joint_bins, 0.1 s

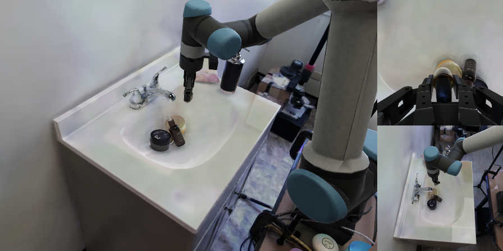R joints -204 -70 115 -135 -92 125, 526 -94 42, -2 -3 -100, -52 86 -2, 30. Camera 160 592 603, 33 -66 -67, -83 -54 13

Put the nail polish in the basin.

130 132 137 117 126 128 0
